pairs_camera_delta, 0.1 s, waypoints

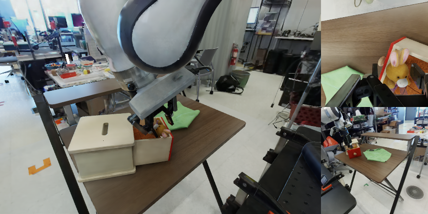R 7 61 453, 32 72 61, -77 58 -28, 55. Camera 366, 2 -88 -47

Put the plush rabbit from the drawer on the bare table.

position x=-6 y=+3 z=+2 rotation rx=-0.2 ry=-1.4 rz=+1.7 grip=-1
